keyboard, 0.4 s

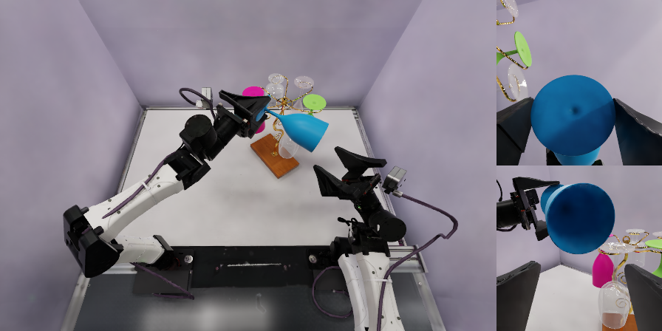R 214 476 302, -53 -55 64, 73 8 67, 85. L 38 414 425, 62 -16 77, 2 -98 -22, 75. Camera 853, 0 86 51, 100 0 0

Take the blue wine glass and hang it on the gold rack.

R> d22 f13 w23 k12 e11 l4 L> d5 f27 s17 i12 e2 j24 x14
